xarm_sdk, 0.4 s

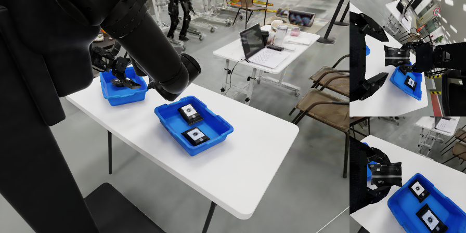R 431 35 175, 39 6 -92, -81 -45 -37, 73. L 386 105 184, 59 -64 -49, -80 -45 -38, 103. Camera -241 -591 697, 60 50 -63, 64 -77 1
right.set_servo_cartesian([430.5, 35.3, 174.6, -158.0, -7.4, -64.0])
right.set_gripper_position(604)
left.set_servo_cartesian([385.7, 105.2, 184.3, -141.6, -51.7, -92.5])
left.set_gripper_position(849)

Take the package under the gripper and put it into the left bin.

right.set_servo_cartesian([430.7, 35.4, 174.8, -157.9, -7.5, -63.9])
right.set_gripper_position(391)
left.set_servo_cartesian([413.0, 79.2, 161.6, -136.8, -50.7, -96.3])
left.set_gripper_position(848)
